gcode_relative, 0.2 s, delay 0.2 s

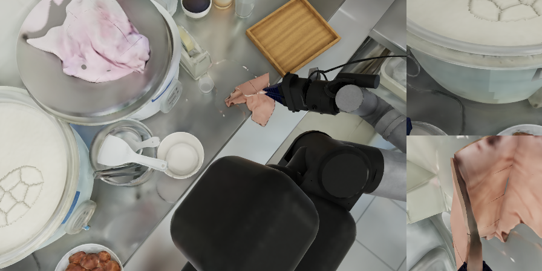R 188 -423 104, 76 6 -65, -64 22 -73, 10. L 346 404 300, 76 -33 -57, -41 -91 -2, 103. Camera 117 -4 1072, 14 -19 -97, -80 -60 0

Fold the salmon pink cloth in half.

T1 G91 G1 X-13.2 Y3.8 Z-18.1 A-3.1 B-1.0 C3.7 S0.0
